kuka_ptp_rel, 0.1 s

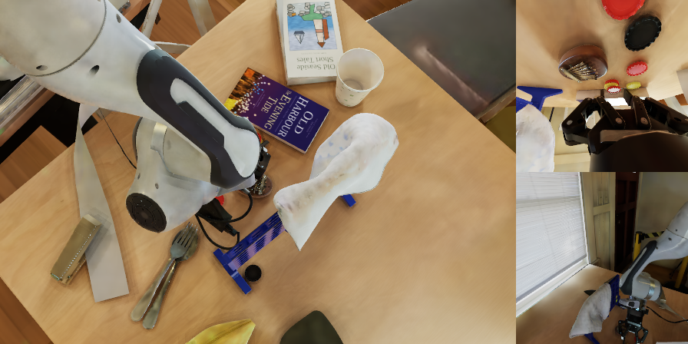R joints 1 37 6 -125 73 136 -154, 481 186 28, -3 71 -71, -100 -5 -1, 50. Camera 687 -45 941, -16 20 -97, 77 64 0

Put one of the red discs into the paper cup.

GRIP(45.7)
